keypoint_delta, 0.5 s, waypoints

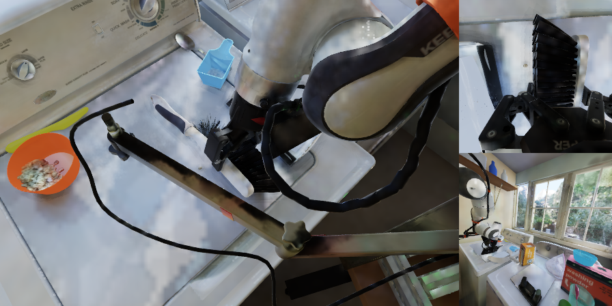R 8 504 247, -24 95 -21, -76 -32 -56, 72. Camera 533, 0 89 46, 100 0 0

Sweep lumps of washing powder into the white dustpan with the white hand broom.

R494491494469487478529511522
